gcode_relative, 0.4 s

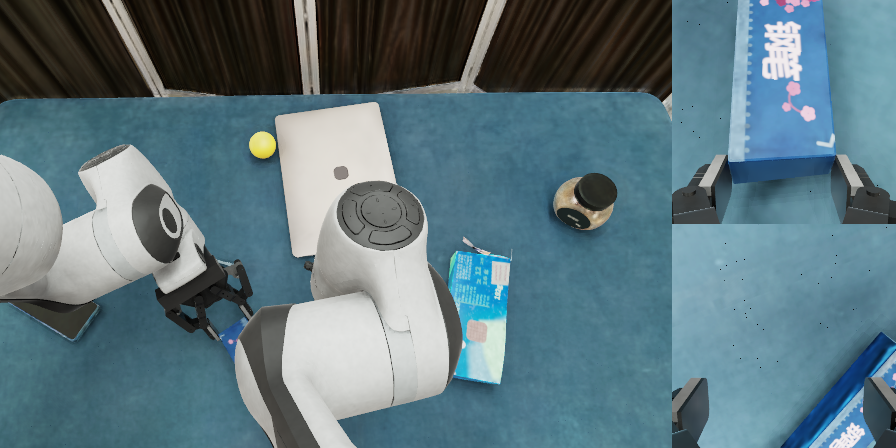R 294 -20 180, -7 11 -99, -97 21 10, 74. L 303 155 49, -44 -40 -81, -62 79 -5, 49. Camera 160 -38 866, 37 4 -93, 9 -100 -1

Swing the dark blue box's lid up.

T1 G91 G1 X-8.5 Y48.9 Z-28.3 A1.2 B1.2 C-2.8 S74.0
T2 G91 G1 X2.9 Y49.1 Z-0.3 A-0.3 B-0.4 C16.4 S9.4
